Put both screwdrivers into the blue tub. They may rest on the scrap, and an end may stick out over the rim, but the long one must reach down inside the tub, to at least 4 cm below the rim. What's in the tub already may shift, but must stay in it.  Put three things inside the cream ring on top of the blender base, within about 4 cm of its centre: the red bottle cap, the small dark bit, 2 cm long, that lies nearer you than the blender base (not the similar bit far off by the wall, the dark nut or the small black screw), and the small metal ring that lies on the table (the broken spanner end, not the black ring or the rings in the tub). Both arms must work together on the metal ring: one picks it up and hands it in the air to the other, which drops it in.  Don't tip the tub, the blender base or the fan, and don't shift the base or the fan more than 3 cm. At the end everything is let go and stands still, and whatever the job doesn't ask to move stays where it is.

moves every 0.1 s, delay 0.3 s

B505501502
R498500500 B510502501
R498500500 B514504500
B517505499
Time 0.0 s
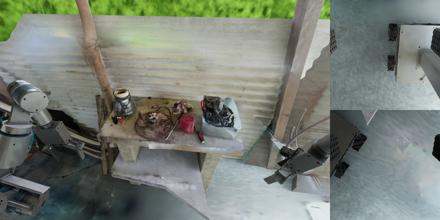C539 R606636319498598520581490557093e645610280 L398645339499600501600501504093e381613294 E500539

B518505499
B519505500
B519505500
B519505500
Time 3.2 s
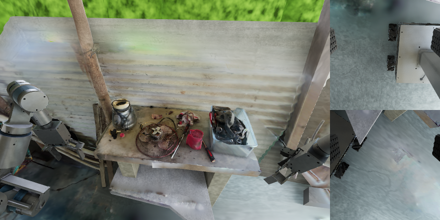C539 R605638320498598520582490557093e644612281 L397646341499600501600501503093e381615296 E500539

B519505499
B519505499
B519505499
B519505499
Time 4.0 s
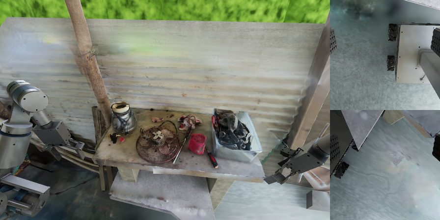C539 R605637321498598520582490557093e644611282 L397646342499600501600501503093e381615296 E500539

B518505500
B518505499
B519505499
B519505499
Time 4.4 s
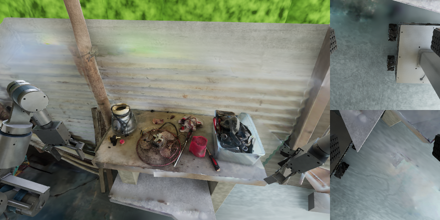C539 R606641321498598520581490557093e645615282 L398650342499600501600501504093e381619296 E500539

B519505499
B519506500
B519506499
B519506499
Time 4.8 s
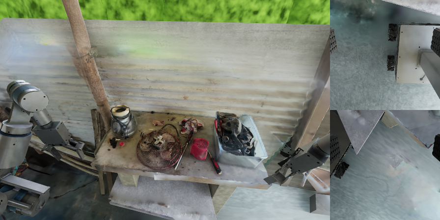C539 R604639320498598520581490557093e644613280 L396647339499600501600501504093e380616294 E500539

B519505499
B518505499
B518505499
B518505499
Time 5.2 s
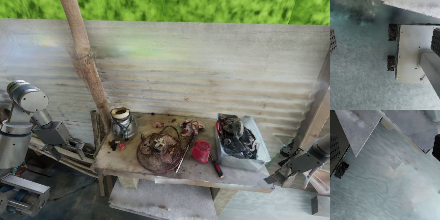C539 R605636321498598520581490557093e644610282 L397644341499600501600501504093e380613296 E500539

B519505500
B519506500
B519506499
B519506499
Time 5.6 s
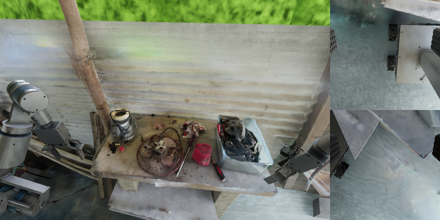C539 R606634318498598520581490557093e645608279 L398643338499600501600501504093e381611292 E500539

B519505499
B518505499
B518505500
B518505499
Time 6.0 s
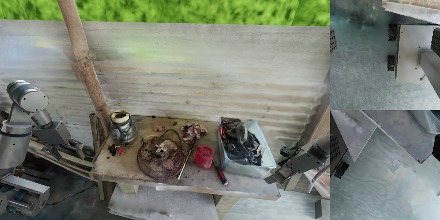C540 R604637318498598520581490558093e643611279 L396646336499600501600501505093e380615291 E500539

B518505499
B519505500
B519506499
B519506499
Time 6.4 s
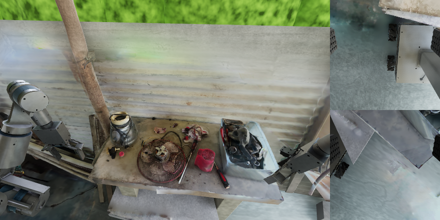C539 R603637319498598520582490557093e642611280 L395645340499600501600501503093e378614295 E500539

B519506499
B519505499
B519505499
B518505500
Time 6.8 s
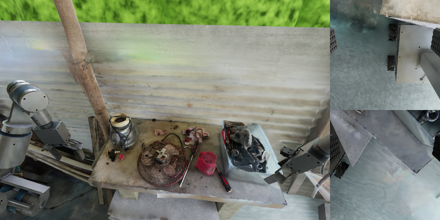C539 R603635324498598520581490557093e642609285 L395644344499600501600501504093e378613298 E500539

B518505500
B518506499
B519506499
B519506499
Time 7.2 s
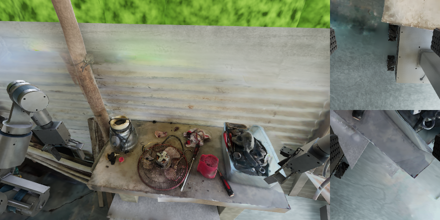C539 R606638319498598520581490558093e645612280 L398646339499600501600501504093e381615293 E500539

B514504500
B509503500
hold
hold
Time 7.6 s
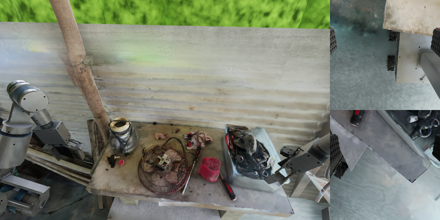C539 R605639321498598520581490557093e644613281 L396648341499600501600501504093e380617295 E500539

hold
hold
R494504507500503500462 L501504501500497500463
R488508514501507501462 L503507503500493500463
R478515525502512502473e492502508 L506513505500488500474
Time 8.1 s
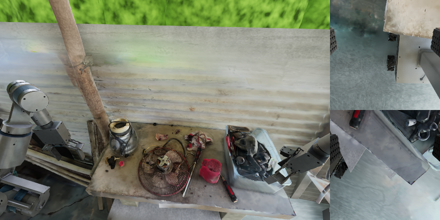C539 R603638319498598520582490557093e642613280 L395647340499600501600501503093e379616294 E500539

R471520534503516502493e486503512 L508518507500484500494e501506495
R467522540503518501500 L510523508500480500500e503507494
R464524541503519502500 L510525509500478500500
R464524541503518502500 L511525510500478499500
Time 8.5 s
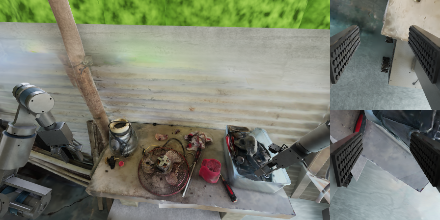C539 R597643327499598522589491545053e638614283 L397651342499600501598501518053e381618293 E500539

R465523541503518502500 L511525510500478499500
R464523541503519502500 L512525509500477500500
R464523541503519502500 L511525509500478500500
R463525541503519502500 L511526510499478499500
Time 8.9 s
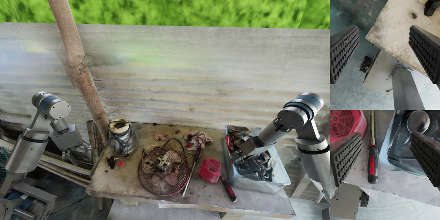C539 R580655347504596526599492513054e623618290 L401662347499600501585500553054e386622291 E500539

R464524540503518502500 L511525510500478499500
R465527539503518502500 L511524509500478500500
R467530537503517501500 L510522508500479500500
R472529531502514501500e457500503 L509519507500483500500
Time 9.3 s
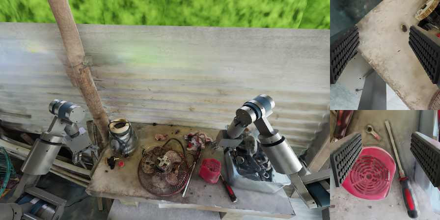C539 R567664363508596528599495486054e608620295 L406672350500600500565500576054e392625289 E500539

R476527526502512501500e461499501 L508516506500487500500
R482521518501509501500 L505511505500490500500
R488514512501505501500 L503508503500493500500
R495506506 L502504501500497500500
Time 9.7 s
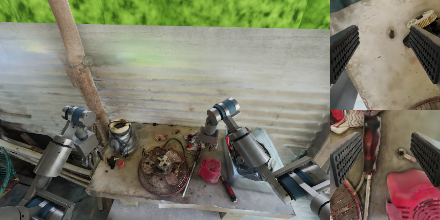C539 R554677379514594530592499460054e591619298 L410681354499600500538500593054e399627287 E500539

R499502501
hold
hold
R499510499500499500492 L504509499500499499472
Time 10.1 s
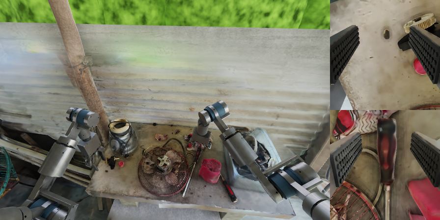C539 R551682382515594529590500456054e585618298 L411683355499600500532500595054e401628287 E500539

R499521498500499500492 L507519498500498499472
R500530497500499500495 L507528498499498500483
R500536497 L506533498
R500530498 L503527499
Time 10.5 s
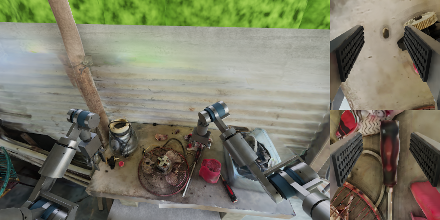C539 R550685382514594530590500457046e585619297 L412687355500600500531500595026e402629285 E500539

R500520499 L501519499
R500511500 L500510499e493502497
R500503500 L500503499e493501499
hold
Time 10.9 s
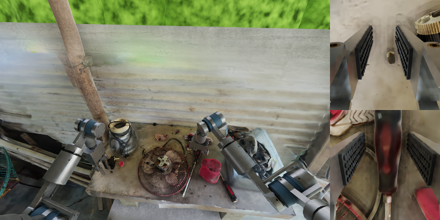C539 R551696381514594530590500457046e585622294 L414698354500600499530501595025e402631282 E500539

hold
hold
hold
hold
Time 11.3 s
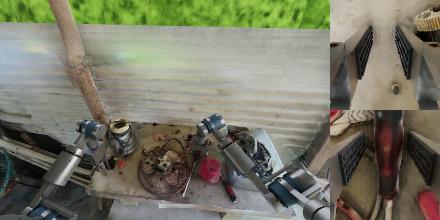C539 R551697381514594530590500457046e585623294 L415699354501600499530500595025e401631282 E500539

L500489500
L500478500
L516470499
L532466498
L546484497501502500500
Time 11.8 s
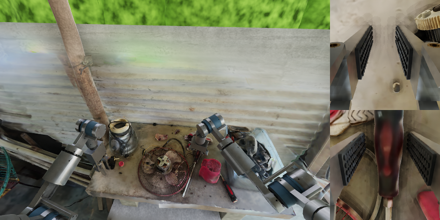C539 R551697381514594530590500457046e585623294 L415697354501600499530501595025e402631283 E500539

L552504496501503500500e518499501
L533521495e503503497
L510530499
L501526500
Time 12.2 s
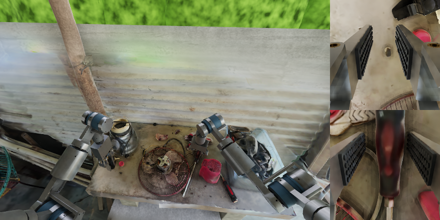C539 R551698381514594530590500457046e585623294 L429687353500600500531500595025e408629286 E500539

L501519499
L500511500e492501500
L500503499e492499502
L499500500
